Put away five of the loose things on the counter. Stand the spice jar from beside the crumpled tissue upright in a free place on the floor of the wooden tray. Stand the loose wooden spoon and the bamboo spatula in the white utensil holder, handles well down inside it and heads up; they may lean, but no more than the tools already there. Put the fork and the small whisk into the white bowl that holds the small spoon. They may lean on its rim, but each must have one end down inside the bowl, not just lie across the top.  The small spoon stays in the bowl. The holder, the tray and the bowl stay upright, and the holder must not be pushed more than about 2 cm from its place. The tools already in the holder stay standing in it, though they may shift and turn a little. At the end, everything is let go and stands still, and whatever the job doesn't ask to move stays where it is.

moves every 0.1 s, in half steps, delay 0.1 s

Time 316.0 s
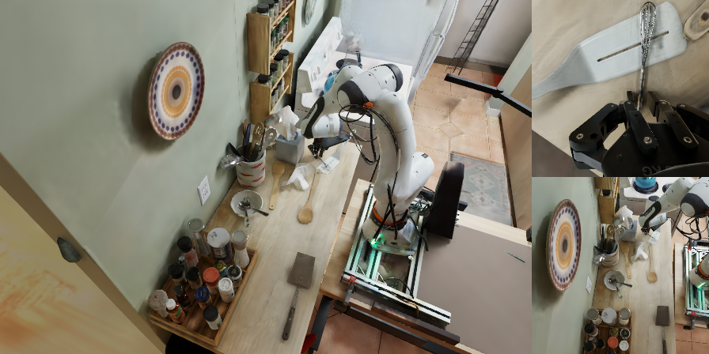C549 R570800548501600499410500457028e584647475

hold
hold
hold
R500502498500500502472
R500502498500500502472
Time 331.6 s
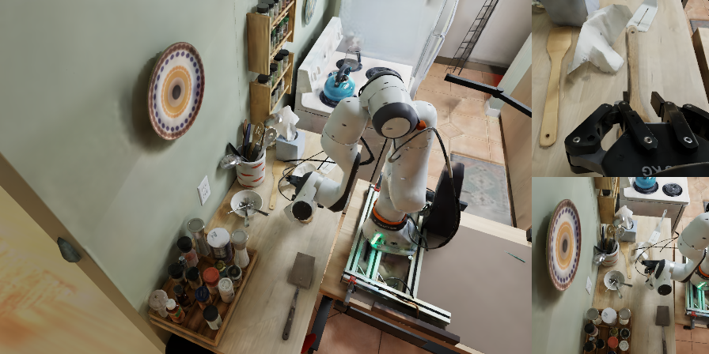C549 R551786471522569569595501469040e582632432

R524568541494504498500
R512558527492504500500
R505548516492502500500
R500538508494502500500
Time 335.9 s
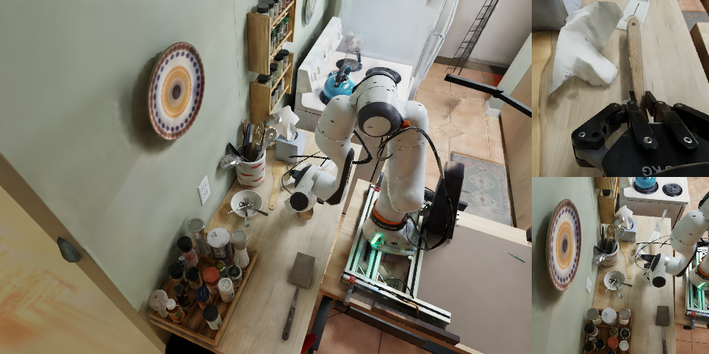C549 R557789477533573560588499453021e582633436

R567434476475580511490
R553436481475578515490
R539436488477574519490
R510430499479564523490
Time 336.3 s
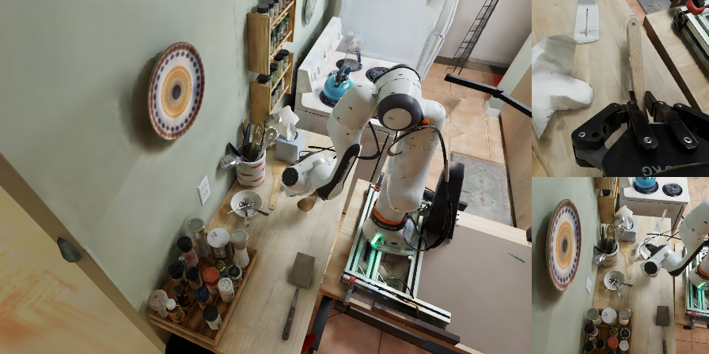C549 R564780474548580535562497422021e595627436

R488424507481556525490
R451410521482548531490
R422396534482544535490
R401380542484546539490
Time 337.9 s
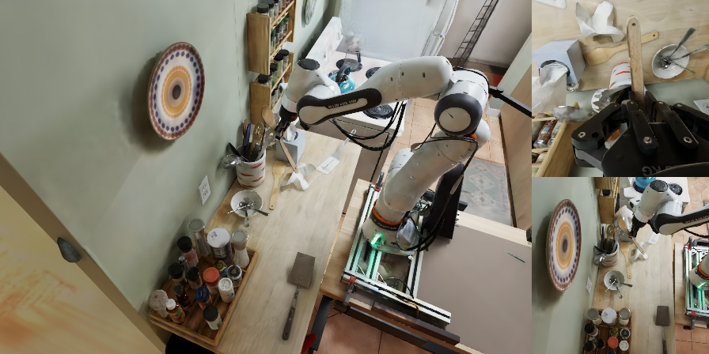C549 R511711495474595518442499419021e627624424

R398410562536572536490
R408448559534562532490
R415478557532552528490
R427508552525540521490
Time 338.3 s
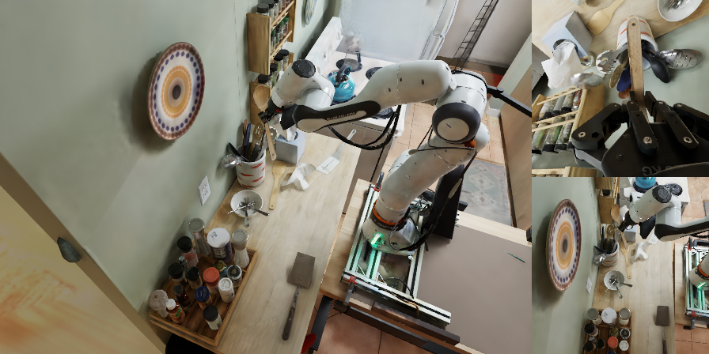C549 R499699501469584545419502441021e622624420

R435522546521532519490
R452520537511522515490
R464512528505512510490
R475504521502506506490
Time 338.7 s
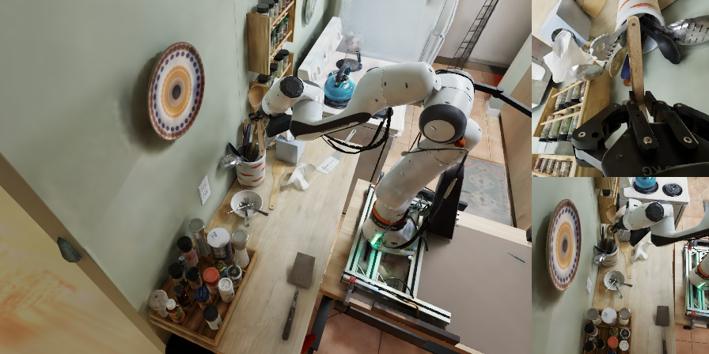C549 R493702505471578556412502452021e616624420

R479498519502504506490
R481500515
R483502515
R485504511
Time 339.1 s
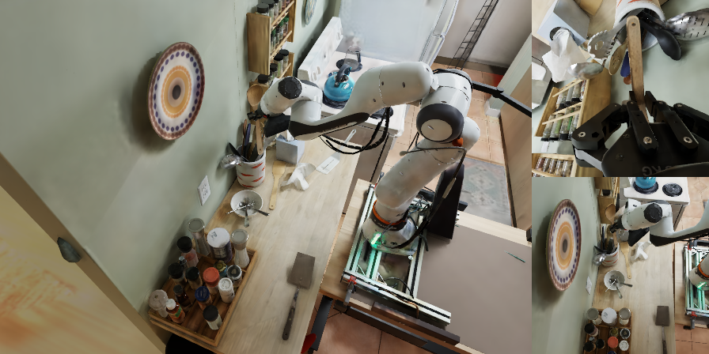C549 R492701506470577557412501453021e614624421

R487504509
R492504504
R496502502
hold
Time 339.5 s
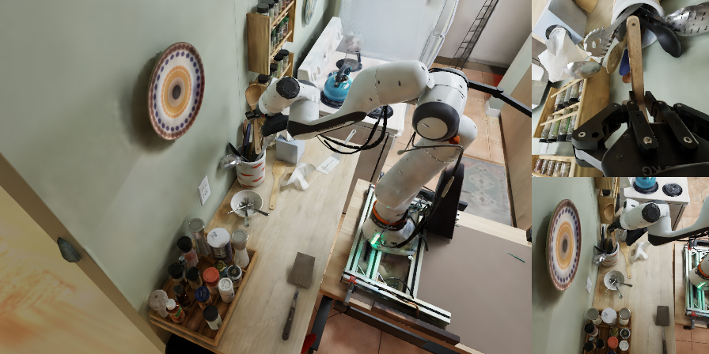C549 R490702507470577557411500454021e613624422

hold
R504498498
R504498498
R504498498
R504498498
R504498498
R504498498
R504498498
R497506510
R491514522
R489532523
R487552521500500502490
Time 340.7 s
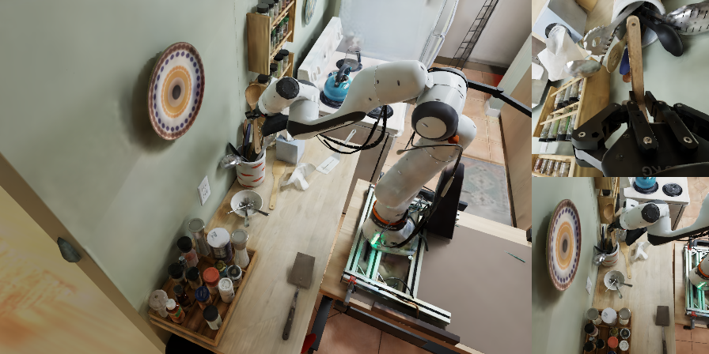C549 R490703509470576558411500454021e611624423

R487574513
R490592505
R496602498
R498604494
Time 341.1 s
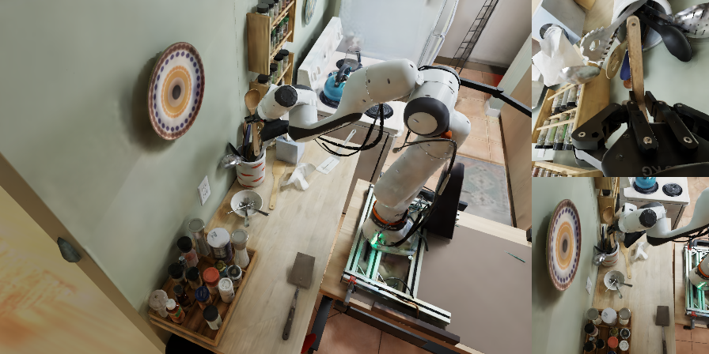C549 R489713511469575559411500454021e607624428

R500602494
R502602494
R502604494
R500602494
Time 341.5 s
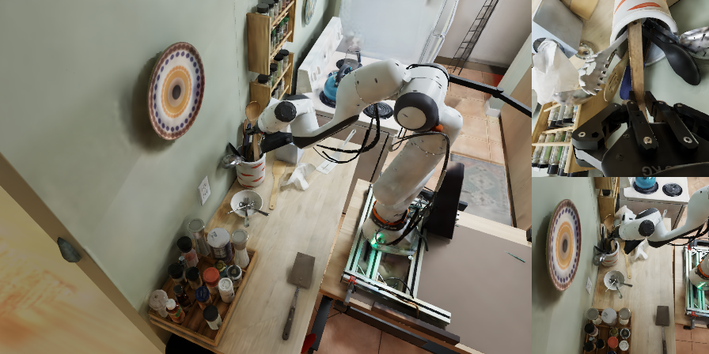C549 R490727510470575559411501453021e603625433

R498598494
R498596494
R496580496
R492568496
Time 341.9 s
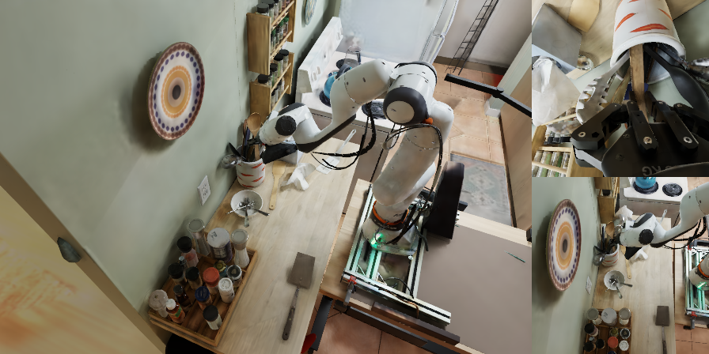C549 R491740509470575559411501454021e598627439

R490554497
R488546499
R488534501
R490522503
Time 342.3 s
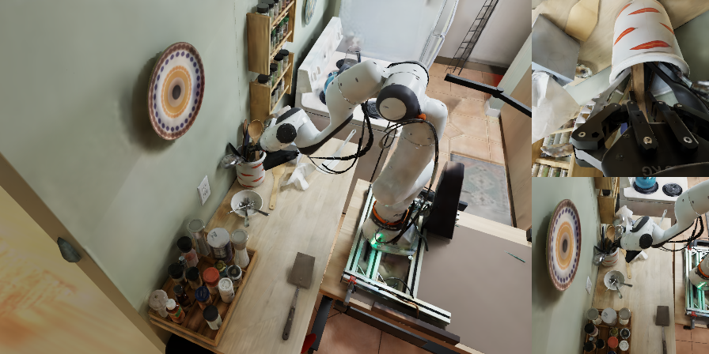C549 R491747508469576558412500453021e595628443

R490512503
R490508503
R492506504
R492506504
R492506504
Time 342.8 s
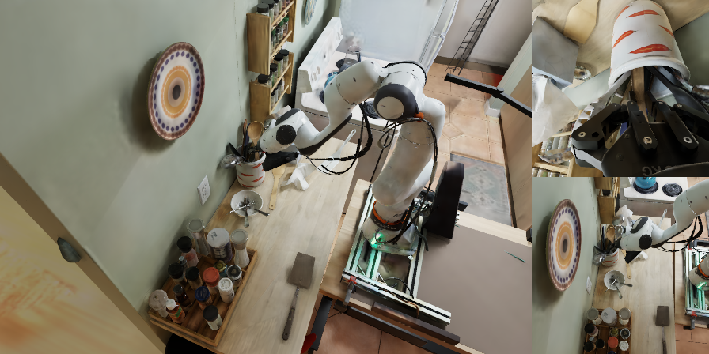C549 R491748508469576557412499453021e595628444

R494506504
R496504502
hold
hold
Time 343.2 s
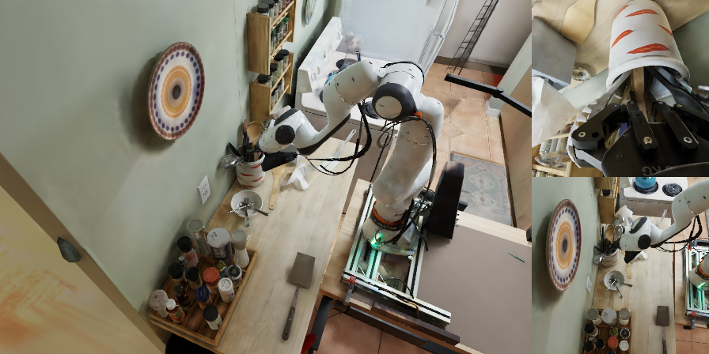C549 R490749509469576557412499453021e594629445

hold
hold
hold
hold
hold
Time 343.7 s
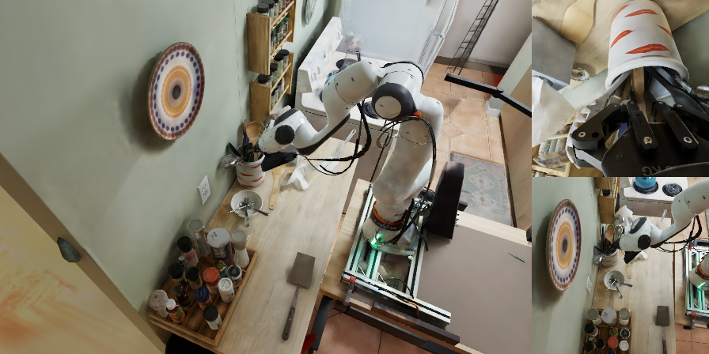C549 R490749508469576557412499453021e594629445

R504498502
hold
hold
R502498502500500500521
R502498500500500500521
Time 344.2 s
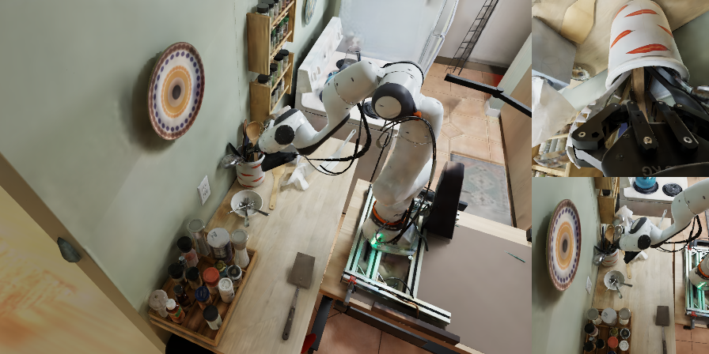C549 R490749509469576557412499453021e594629445

R502498500500500500521
R502498498500500500513
hold
hold
